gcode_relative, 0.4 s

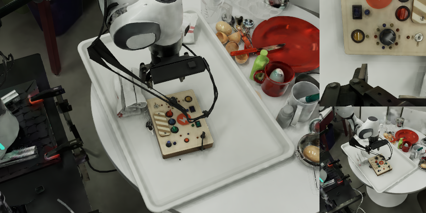R 500 -59 101, 2 0 -100, -99 11 -2, 84. Camera 201 -725 1060, 22 52 -83, 92 -39 0

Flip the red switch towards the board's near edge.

G91 G1 X-19.7 Y-41.3 Z-7.9 A-0.1 B0.1 C0.0 S83.8
